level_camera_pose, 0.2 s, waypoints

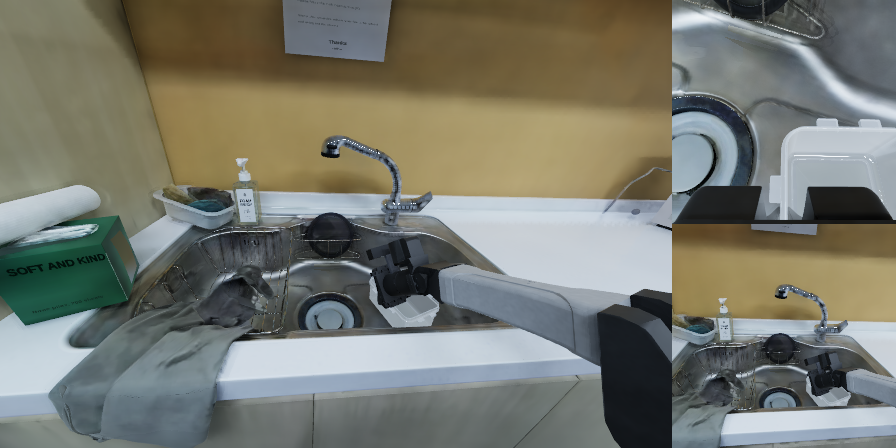R 151 455 448, -27 70 66, 90 -5 42, 4. Camera 311, 2 43 90, 100 -5 0
R538614362473570566590495542004

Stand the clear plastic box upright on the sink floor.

R539615362474570567591494542000
